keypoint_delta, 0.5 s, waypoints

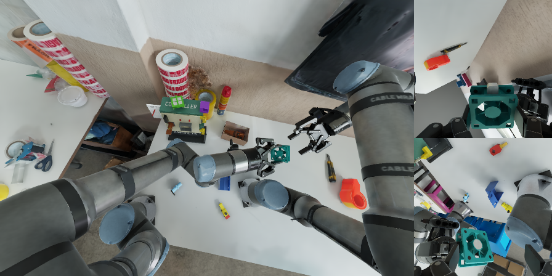R 376 432 154, -69 59 -43, 72 46 -52, 87. L 305 432 122, 96 20 22, -11 -47 88, 60. Camera 762, 7 92 38, 100 -7 0

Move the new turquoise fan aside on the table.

R544590444495344611360345533 L500500500504519466496482535
